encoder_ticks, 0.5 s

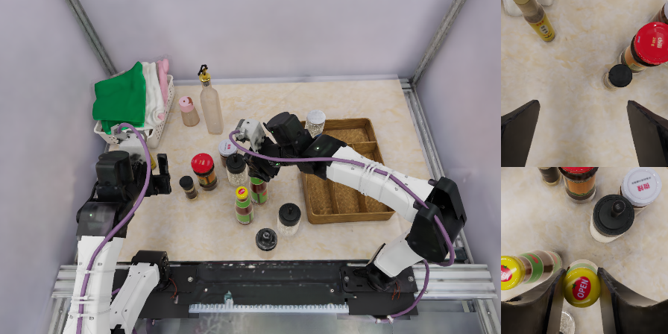R joints 49 88 74 -27 -14 -13, 256 36 198, 28 72 -63, 93 -38 -2, 31. L joints -3 38 53 -50 -2 -1, 217 305 230, 82 1 -58, 0 -100 -1, 88. Camera -175 13 952, 50 4 -87, 1 -100 -4
2605,3045,2894,1743,1883,1905,31,2015,2480,2653,1484,2022,2034,88

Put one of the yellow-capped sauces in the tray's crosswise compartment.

2605,3027,2924,1759,1881,1907,0,2015,2480,2653,1484,2022,2034,88
